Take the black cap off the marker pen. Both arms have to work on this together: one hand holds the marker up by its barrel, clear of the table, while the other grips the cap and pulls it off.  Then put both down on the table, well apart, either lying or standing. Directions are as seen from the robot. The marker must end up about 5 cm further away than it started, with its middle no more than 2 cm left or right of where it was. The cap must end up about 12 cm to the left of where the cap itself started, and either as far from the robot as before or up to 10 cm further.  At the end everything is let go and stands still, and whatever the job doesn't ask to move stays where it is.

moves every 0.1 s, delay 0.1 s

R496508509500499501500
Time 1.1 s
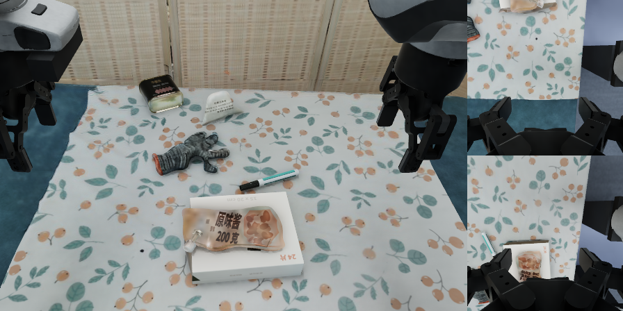C545 R557590345500600500505500400085e562506227 L435592344498600499498499400085e437506227

R493515517500497502500
R488525527499495504495
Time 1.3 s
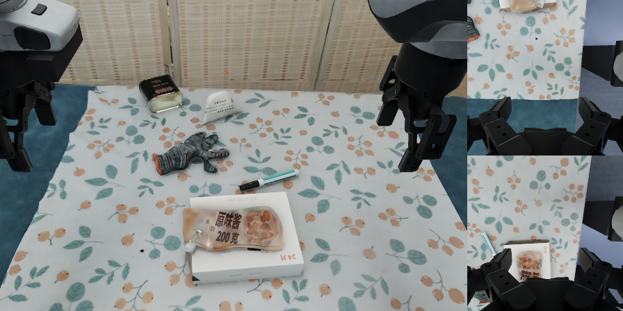C545 R557590346500600500505500400085e562506227 L435592344498600499498499400085e437506227

R484533534498494506495
R482536536497494507500
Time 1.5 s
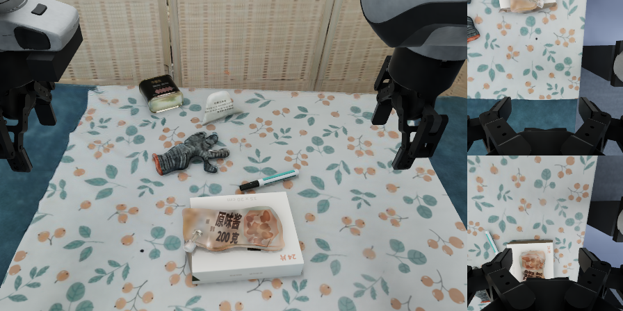C545 R556593349499600501507501400082e562504231 L435592344498600499498499400085e437506227

R482537539496493507494
R482536541496493507494
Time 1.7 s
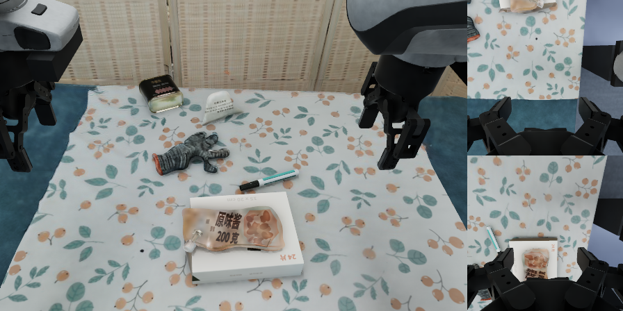C545 R554597353496600501509501400079e562502237 L435592344498600499498499400085e437506227

R482535542497493507500
R482536542497493507493
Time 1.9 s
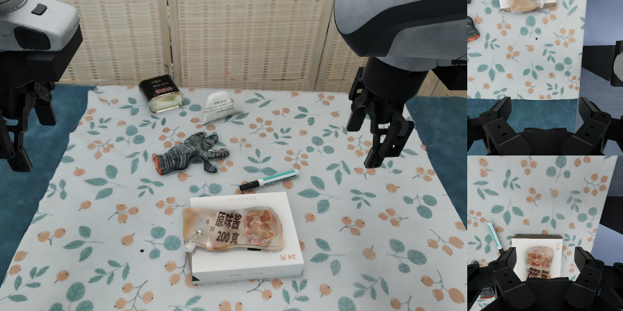C545 R551602358494600500512500401074e562500245 L435592344498600499498499400085e437506227

R482536542497493507493
R483536541497493507500
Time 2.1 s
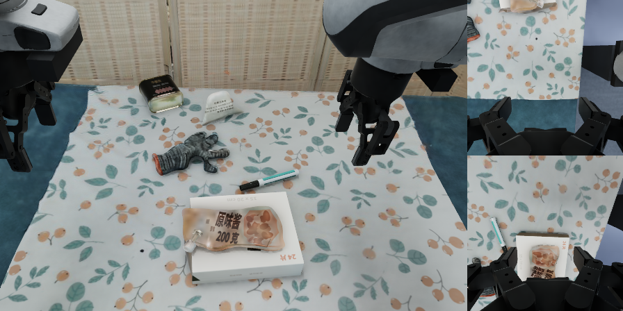C545 R549606363491600499515500401069e562498254 L435592344498600499498499400085e437506227

R483536542497493507494
R483537543497493507494
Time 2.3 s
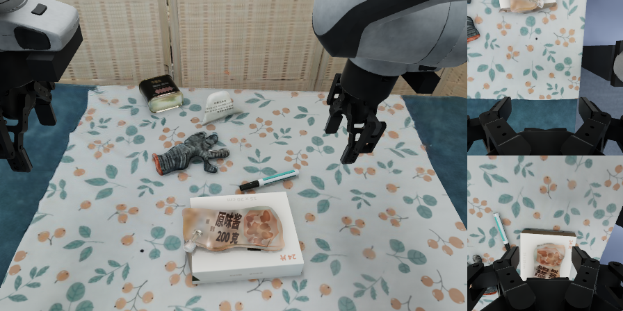C545 R546611368488599497518499402066e562498262 L435592344498600499498499400085e437506227

R483537543498493506500
R483539543498493506493
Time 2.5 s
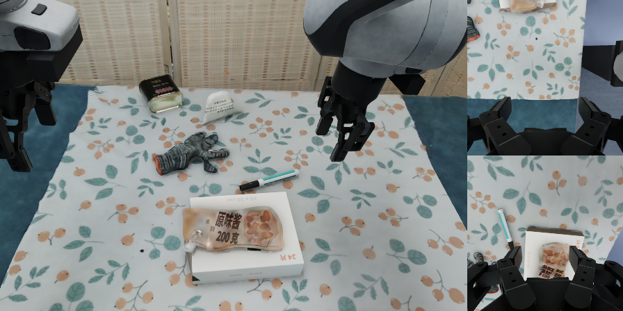C545 R544615373486599496521499402060e561498270 L435592344498600499498499400085e437506227

R483540542498493506493
R484540541498493507500
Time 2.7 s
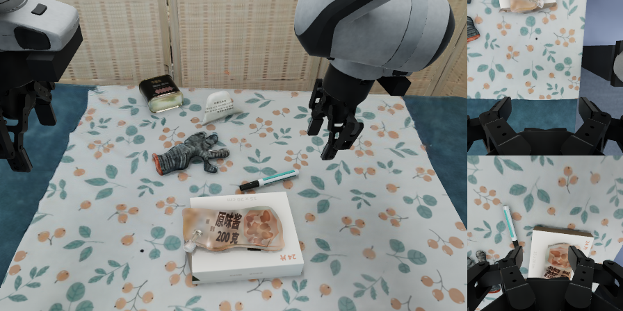C545 R541620378484599495524499403056e560499278 L435592344498600499498499400085e437506227

R485542539498494507494
R485544538498494507494
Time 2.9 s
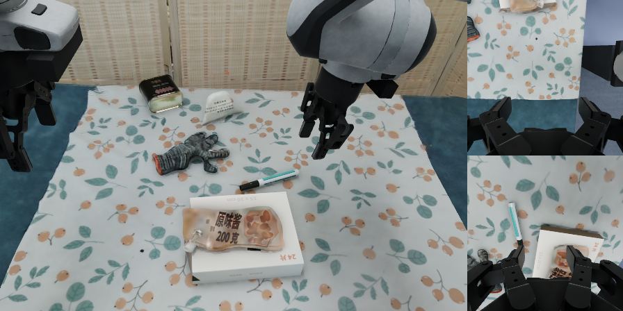C545 R539625383481598493527499404052e559501286 L435592344498600499498499400085e437506227

R485545537498493506500
R486548534499493506500
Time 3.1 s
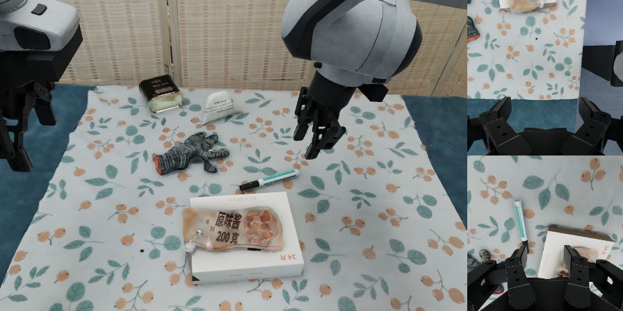C545 R538630387478597492530499405047e558504293 L435592344498600499498499400085e437506227

R486550532499493506500
R487550529499493506500
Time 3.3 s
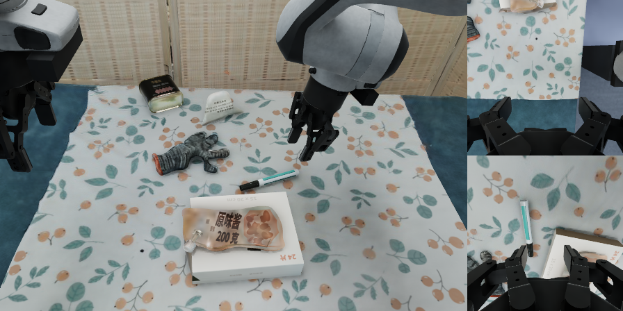C545 R536636391477597491533499406047e557507300 L435592344498600499498499400085e437506227

R490538522499495505500
R493535518500497504500
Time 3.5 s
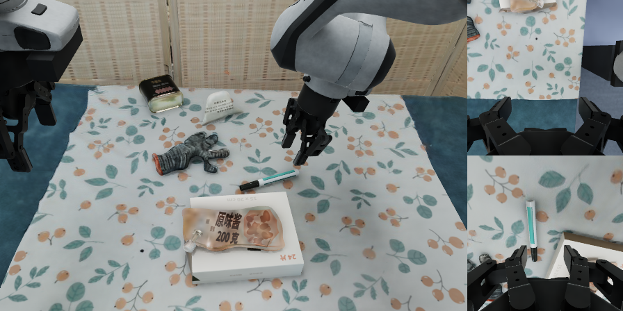C545 R534642394475596489536499407047e556510306 L435592344498600499498499400085e437506227

R494530515500498504500
R495528512500498504500
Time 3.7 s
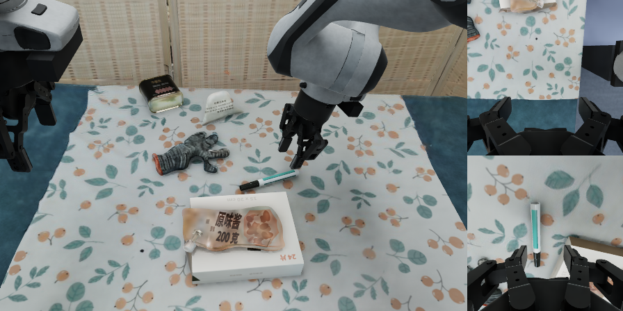C545 R534647396474596488537498407047e555513310 L435592344498600499498499400085e437506227

R495525511500499503500
R496523510501499503500
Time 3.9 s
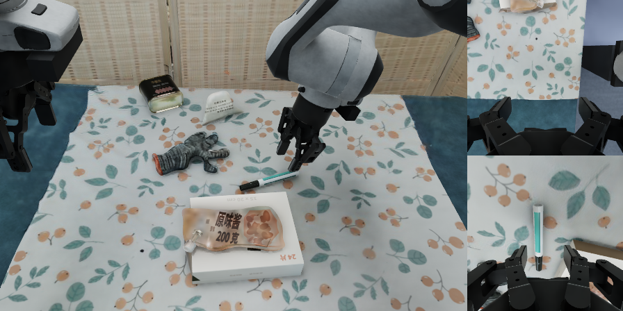C545 R533650397474596488538498407047e555515313 L435592344498600499498499400085e437506227

R496517508
R496515507
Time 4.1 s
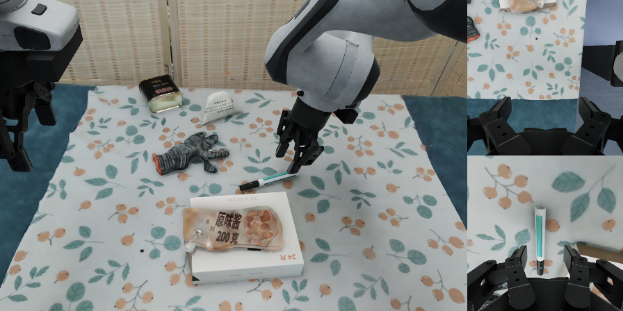C545 R533653398474596488538498408047e555517315 L435592344498600499498499400085e437506227

R497514506
R497515505
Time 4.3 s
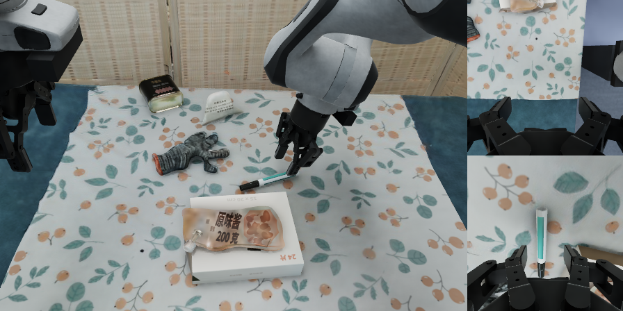C545 R533654398473596488538499408047e555517316 L435592344498600499498499400085e437506227

R497516505
R497517504
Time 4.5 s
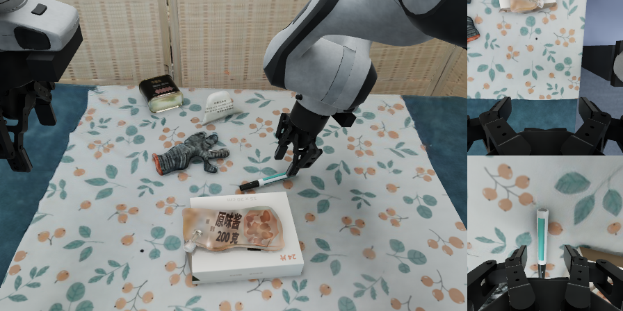C545 R533655398473596488538499408047e555518316 L435592344498600499498499400085e437506227

R497514504
R498511505
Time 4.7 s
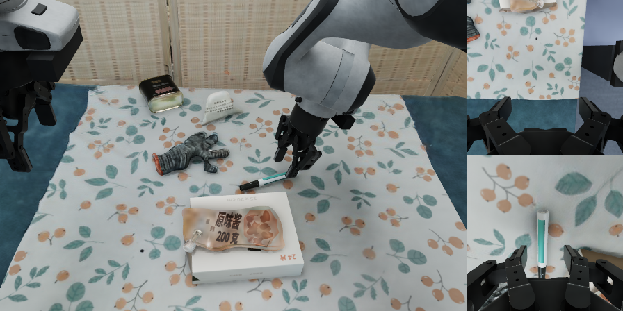C545 R533657398473596488538499408047e555519317 L435592344498600499498499400085e437506227

R498508505
R498506505
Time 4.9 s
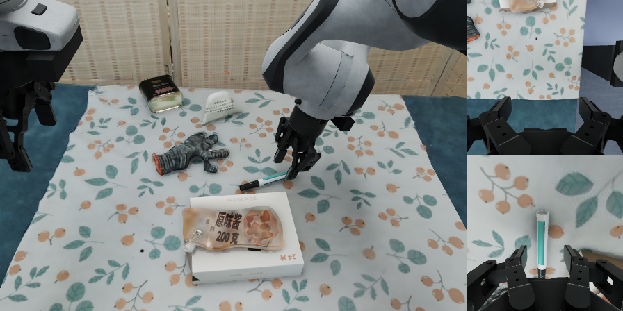C545 R533657398473596488538499408047e555519318 L435592344498600499498499400085e437506227

R497506504
R497506503
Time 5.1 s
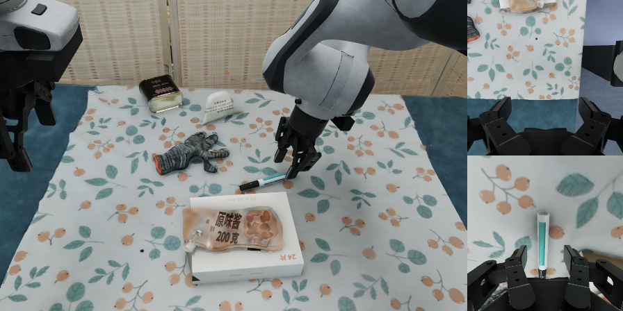C545 R533657399473596488538499408047e555519318 L435592344498600499498499400085e437506227

R498506503
R499505502
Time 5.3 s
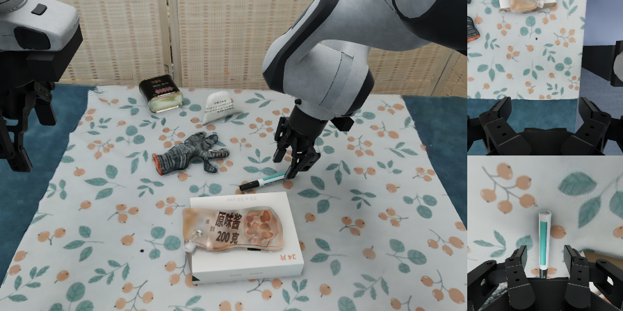C545 R532658399472595488538500408047e555520318 L435592344498600499498499400085e437506227

R500503502
hold
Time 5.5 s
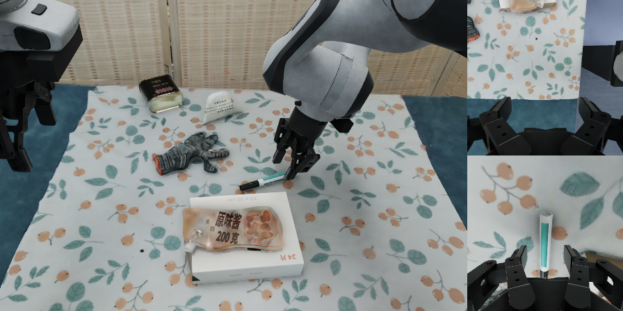C545 R532659399472595488539500408047e555520319 L435592344498600499498499400085e437506227

hold
hold
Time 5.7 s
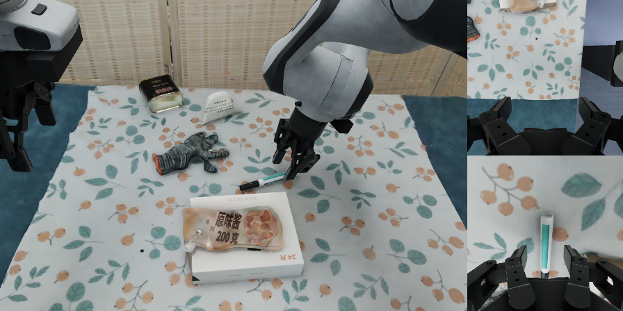C545 R532659400471595488539500408047e555521320 L435592344498600499498499400085e437506227

hold
hold
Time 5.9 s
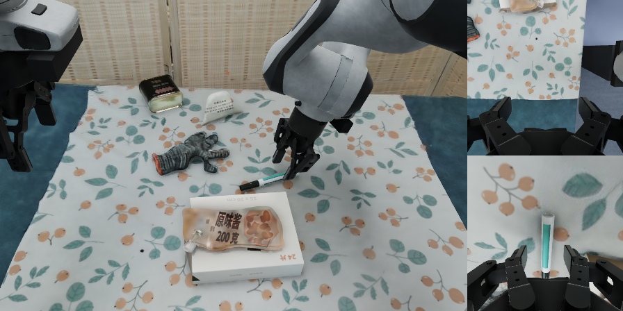C545 R532659400471595488539500408047e555521320 L435592344498600499498499400085e437506227

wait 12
R499503498
R499507498499501500500
R498511497
R498514498
R498515499500502500500
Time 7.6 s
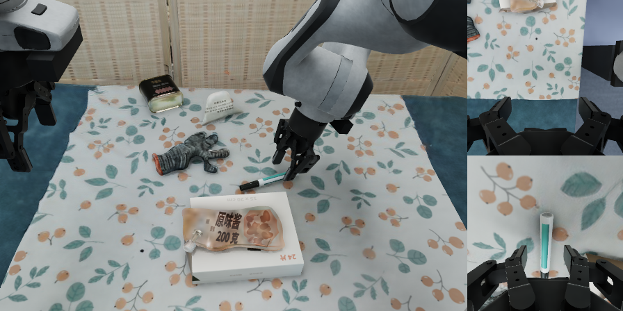C545 R532660399471595488538500408047e555521320 L435592344498600499498499400085e437506227

R498515500
R498513501
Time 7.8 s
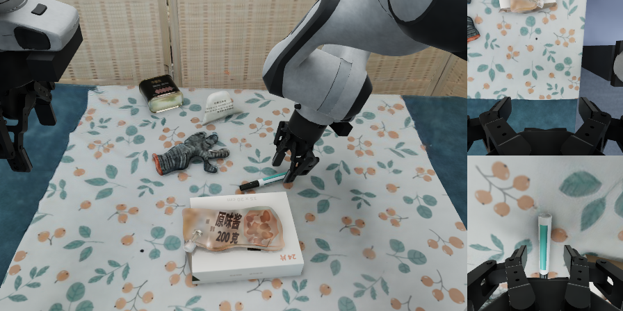C545 R532661399471595488538500407047e555521320 L435592344498600499498499400085e437506227

R498511501
R498508502 L509505509500500498500
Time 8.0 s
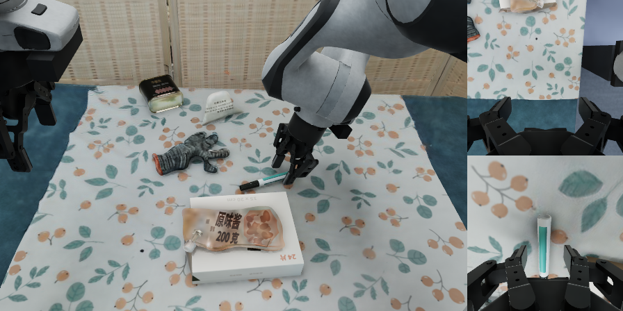C545 R532662398471595488537500407047e555522321 L435592344498600499498499400085e437506227

R499507502 L519509518500499496500
R499506502 L529514528500499494500
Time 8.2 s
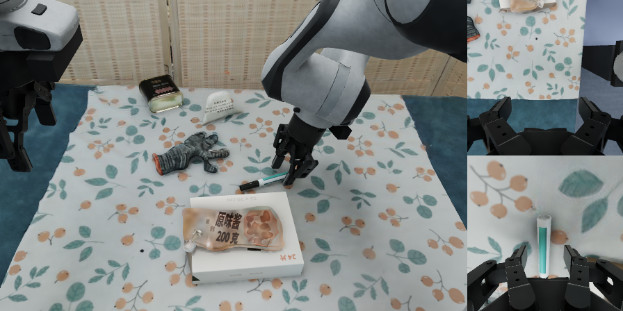C545 R532663398471595488537500407047e555522321 L436592345498600499498499400085e437505227

R499506502 L536519535500499493500
R499506502 L538521538499499493500
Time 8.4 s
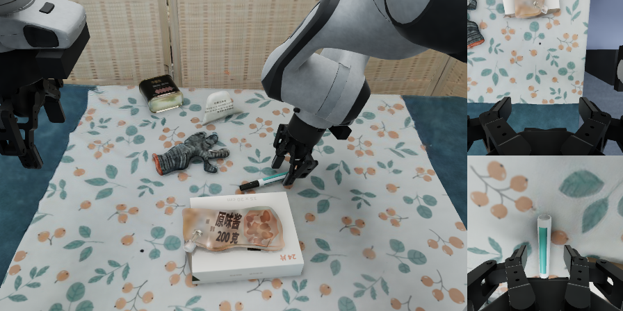C545 R532663399471595488537500407047e555522321 L439593348501600500499500400085e436504230

R499505501500500500460 L539522540499498492500
R499503502500500500460 L539522540499498492500
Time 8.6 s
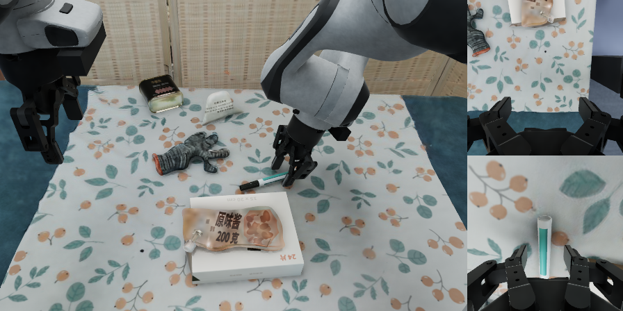C545 R532664398471595488537500407046e555523321 L444596352505600500498501400085e436502236

R500501502500500500460 L538521540499498492500
R500499503500500500465 L538521540499498493491
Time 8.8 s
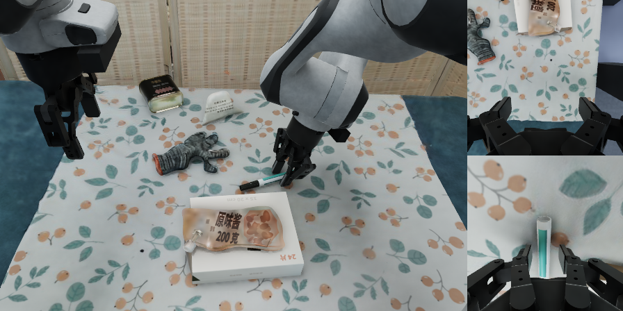C545 R531664398471595488537500407031e555523322 L449598357508600501499501400085e436500242

R500498503500500500473 L539521540499498493491
R500499501500500500482 L538521540499498493493
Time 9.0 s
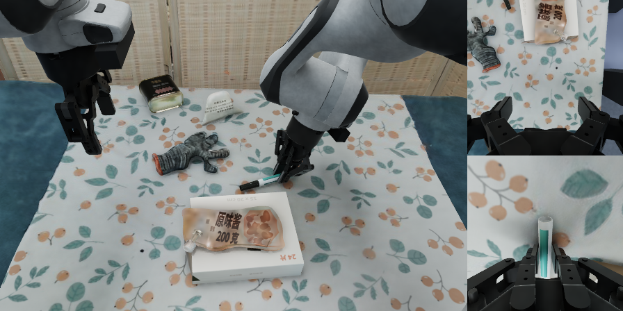C545 R531664399471595489537500407016e555523322 L453601362512599501499501400079e436499249

R500500500500500500485 L539522540499498492494
R500500500500500500485 L539522540499497492494
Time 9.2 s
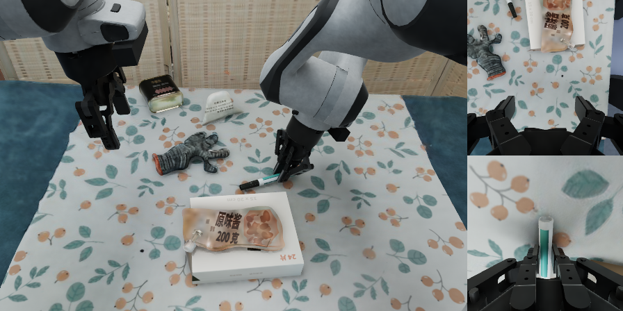C545 R531664399471595489537500407015e555523322 L458603367515599501500501400075e436498256

R500500500500500500485 L538522540499498492495
L538522540500498492494
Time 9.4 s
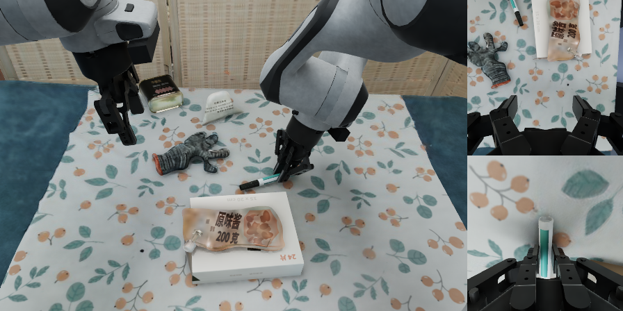C545 R531664399471595489537500407015e555523322 L463605372519598500501500400070e437498262

L539522541500499492494
L538522540500499492494
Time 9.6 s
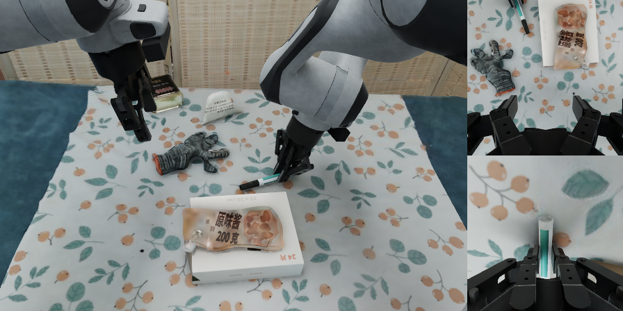C545 R531664399471595489537500407015e555523322 L468608377522597501503500400067e438498268

L538523540500500492493
L538523541500500492493
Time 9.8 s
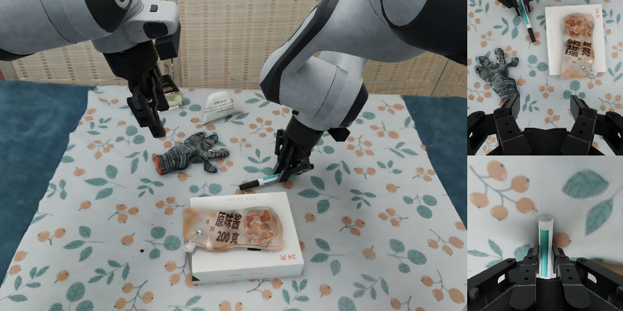C545 R531664399471595489537500407015e555523322 L473610382526597501504500400063e439499275

L538523541501500492495
R500496500 L539525541501500492494
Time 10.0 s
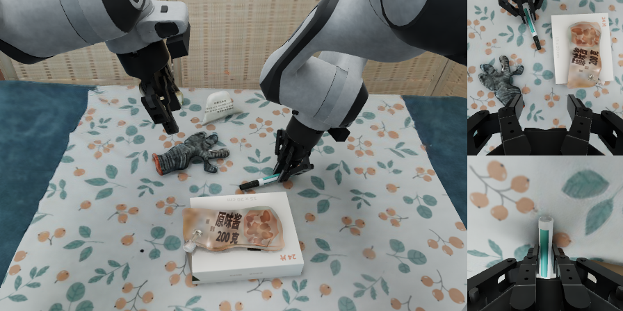C545 R531664399471595489537500407015e555523322 L477612386529596501504500400057e440500281

R500492500500501500490 L539526540501500492494
R500489501 L538527538501500492494
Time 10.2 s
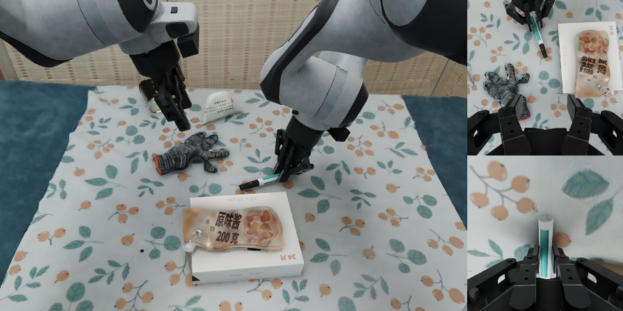C545 R531664399471595489537500407015e555523322 L482615391533595501505500400054e442502287

R500482504499506500490 L538531536501499492500
R501475506499511500490 L538534534501499492500
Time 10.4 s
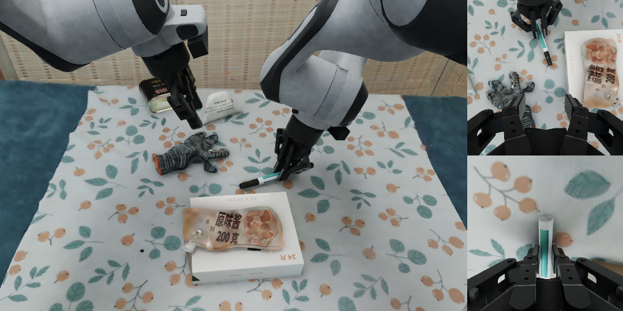C545 R531664400471595489536501407015e555523322 L487618396536593501505500400051e443504292

R501469507499514500490 L538535532501499492500
R502467510499516500490 L537539528501500492500
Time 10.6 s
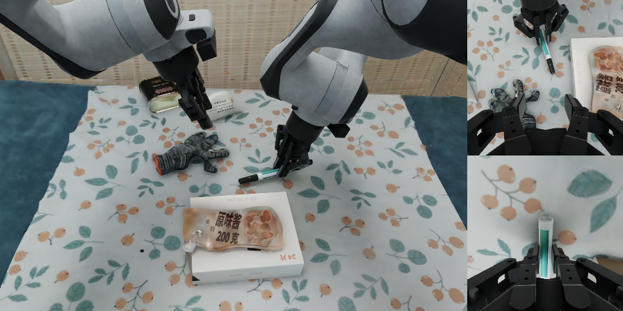C545 R531662402470595491532501405015e555522321 L491622400539592502506499400051e445506298

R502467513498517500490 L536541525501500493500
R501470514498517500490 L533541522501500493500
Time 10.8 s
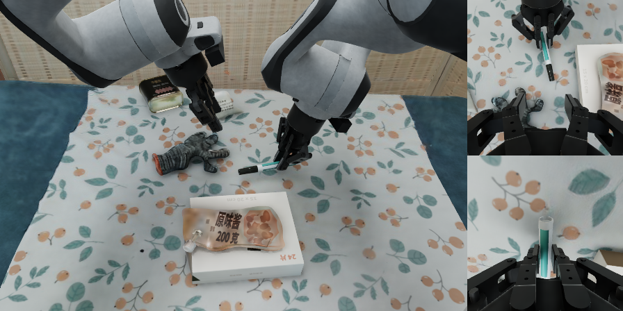C545 R531658405470595494525502403015e555521320 L496627403542591502506499400051e446510303

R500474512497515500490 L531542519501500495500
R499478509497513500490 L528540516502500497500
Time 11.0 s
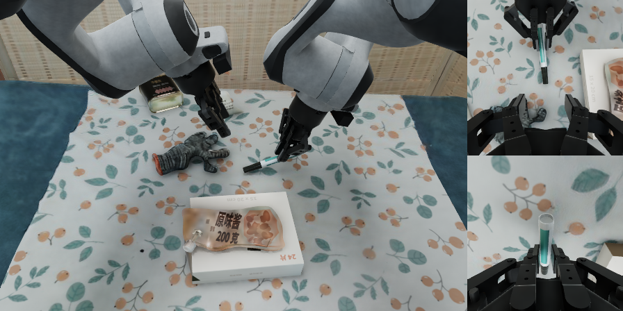C545 R532654408469595497517502401011e555520319 L500632405545589501506498400051e447513308

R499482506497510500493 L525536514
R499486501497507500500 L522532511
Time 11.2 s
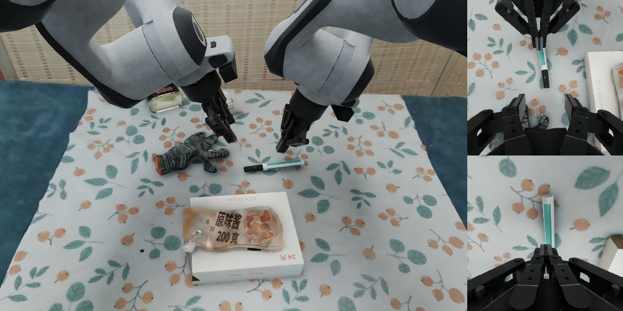C545 R532652410469595499511502401001e555520319 L503637406546589501506498400051e449516312

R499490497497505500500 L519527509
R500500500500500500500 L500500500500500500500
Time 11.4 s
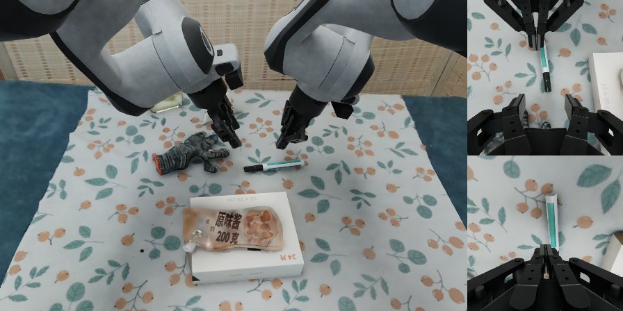C545 R532651412469595500508502400001e555520319 L506641407546589501506499400051e450518314

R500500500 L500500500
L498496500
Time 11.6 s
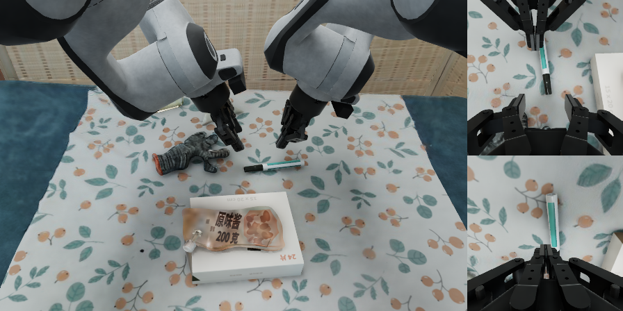C545 R531651412469595500508502400001e555520319 L507643407546589501506498400051e450519316

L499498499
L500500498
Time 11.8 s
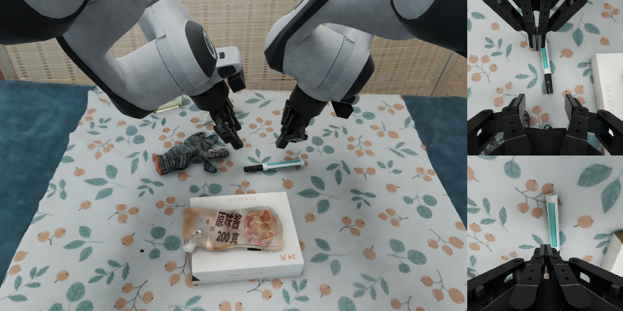C545 R531651412469595500508502400001e555520319 L507642408546589502506499400051e450519315

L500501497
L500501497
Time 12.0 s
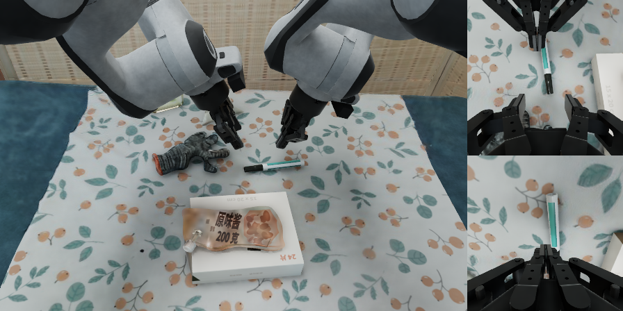C545 R531651412469595500508502400001e555520319 L507642408546589502506499400051e450519315

R503504498499499500540 L500501497
R506508495499497500540 L500501498
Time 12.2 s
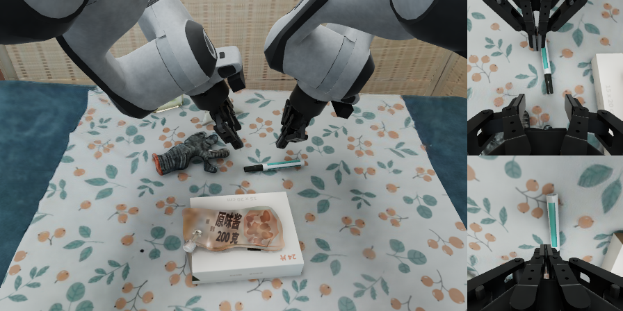C545 R532651412469595500508503400003e555520319 L507642408546589502506499400051e450519315

R510515493498494500540 L500501498
R512519491497492500533 L500501498
